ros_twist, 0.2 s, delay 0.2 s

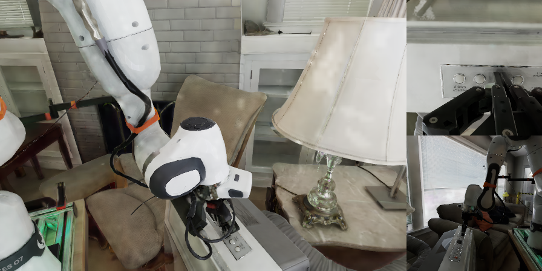R 467 -72 269, 20 -2 -98, -5 100 -3, 0. Camera 240 -461 793, 35 82 -46, 91 -41 -2

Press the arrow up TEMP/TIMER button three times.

twist: {linear: {x: -0.020, y: 0.003, z: 0.100}, angular: {x: 0.01, y: 0.01, z: -0.01}}
gripper: {position: 0.000}
